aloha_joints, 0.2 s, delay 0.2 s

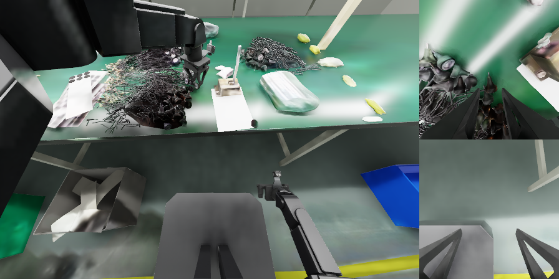R joints 28 10 -5 -93 -10 4 36, 317 -282 -317, 49 0 -87, 0 -100 0, 99. L joints 92 -14 -109 56 102 0 -75, 699 82 38, 1 -1 -100, -65 -76 0, 40. Torso joints 160. Base. Camera 217 26 351, 50 0 -86, 0 -100 0
[1.601, -0.237, -1.898, 0.982, 1.777, 0.000, -1.305, 0.40, 0.488, 0.176, -0.086, -1.624, -0.181, 0.076, 0.637, 0.99, 0.160, 0.000, 0.000, 0.000]

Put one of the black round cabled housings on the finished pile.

[1.595, -0.222, -1.957, 0.963, 1.804, -0.012, -1.260, 0.40, 0.488, 0.176, -0.086, -1.624, -0.181, 0.076, 0.637, 0.99, 0.160, 0.000, 0.000, 0.000]
